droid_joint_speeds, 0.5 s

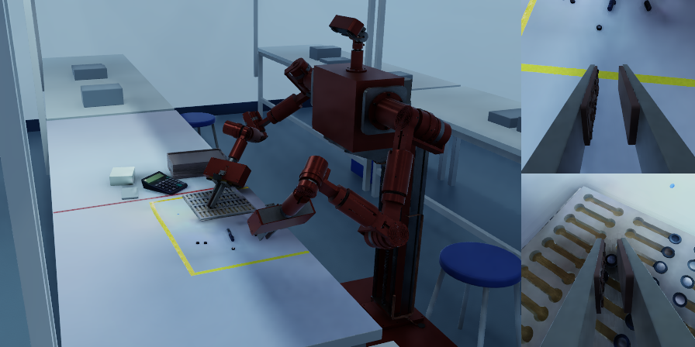R joints 136 -59 -136 -102 44 67 15, 454 -184 23, 58 41 -70, 57 -82 -1, 9. L joints -115 -64 100 -107 -73 98 47, 431 296 117, 10 -70 -71, -99 -14 0, 15. Camera 944 1676 839, -32 -88 -34, -94 34 0

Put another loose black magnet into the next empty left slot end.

[0.00, 0.00, 0.00, 0.00, 0.02, -0.01, -0.01, 0.75, 0.00, 0.00, 0.00, 0.00, 0.00, 0.00, 0.00, 0.84]
